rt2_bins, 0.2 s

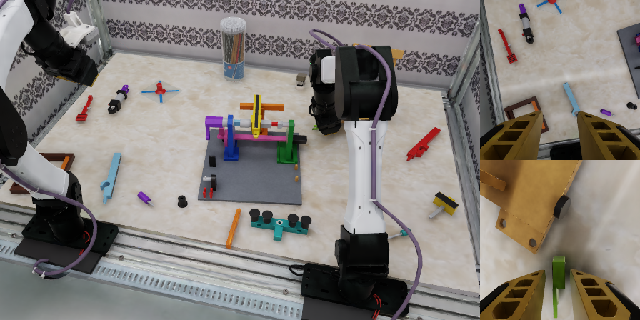R 484 -213 17, 36 -14 -92, -88 -38 -29, 23. L 233 334 249, 41 -7 -91, -17 -99 0, 34. Camera -433 -181 755, 69 17 -70, 23 -97 -1

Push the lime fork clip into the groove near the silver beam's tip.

0 128 128 128 128 128 126 189 128 128 128 128 128 128 165
